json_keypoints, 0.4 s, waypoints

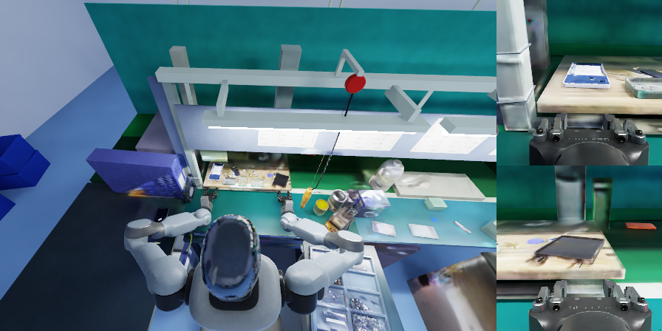R 661 -281 36, 94 -3 -33, -4 -100 0, 50. L 681 219 36, 94 -3 -33, -4 -100 0, 50. Camera -119 -37 1193, 66 1 -75, 2 -100 1
{"right": {"points": [548.3, -277.0, 76.2, 662.7, -246.3, 36.4, 660.2, -316.1, 36.5]}, "left": {"points": [567.8, 222.7, 75.3, 679.9, 183.6, 36.2, 682.4, 253.6, 36.1]}}

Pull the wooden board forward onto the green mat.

{"right": {"points": [500.5, -272.8, 70.2, 613.5, -262.4, 28.7, 612.5, -291.3, 28.7]}, "left": {"points": [518.4, 226.6, 69.1, 630.6, 208.2, 28.3, 631.7, 236.0, 28.2]}}
